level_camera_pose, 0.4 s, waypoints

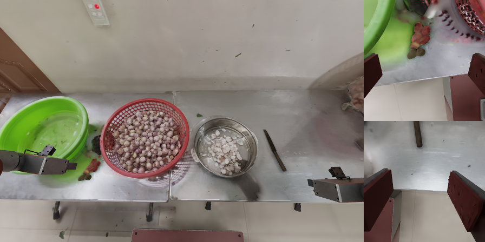R 446 612 126, -1 94 34, 100 -1 3, 51. L -430 584 186, 6 96 26, 99 -2 -16, 79. Camera 796, -2 85 52, 100 2 0
R612653282499594534600499503051 L393646296506596526599498484079

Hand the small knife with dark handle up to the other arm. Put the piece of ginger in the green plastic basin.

R611673301492589545599500517048 L388671294523580556593499464077
